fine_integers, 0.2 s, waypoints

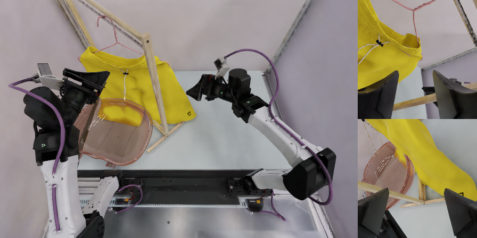R 342 -47 311, 62 75 -24, 55 -63 -55, 86. L 266 269 465, 99 -15 0, -9 -57 82, 53. Camera -121 3 852, 51 3 -86, 1 -100 -3
34152,-4715,31085,-19571,-2760,-11413,8600,26600,26915,46546,16692,7066,15383,5285

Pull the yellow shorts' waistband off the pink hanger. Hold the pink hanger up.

36277,-2698,35056,-17628,-5185,-12582,8600,28088,27881,47513,16967,6772,15356,4700
